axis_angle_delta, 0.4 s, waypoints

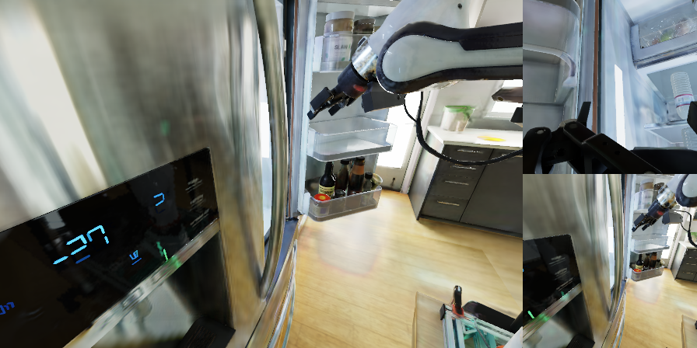R 540 -164 491, 67 -25 -70, 36 93 1, 88. Camera 322 455 607, 52 -74 -43, -82 -57 -3

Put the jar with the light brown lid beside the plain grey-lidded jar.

position: -8.7 -6.3 14.4; rotation: -0.68 -0.57 -0.46 2.5; gripper: 8.7
